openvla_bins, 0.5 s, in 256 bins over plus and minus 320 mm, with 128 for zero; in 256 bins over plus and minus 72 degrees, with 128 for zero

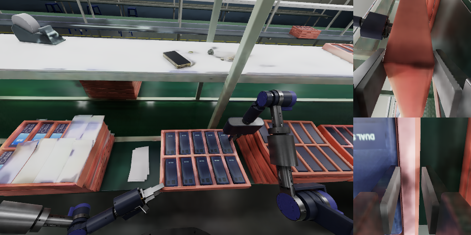R 305 116 718, -3 59 81, 100 -1 4, 18. L -65 300 556, 88 -30 36, -2 74 67, 34. Camera 754, 5 -67 -74

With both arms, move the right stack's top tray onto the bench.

122 133 133 128 128 128 14 122 133 134 128 128 128 67
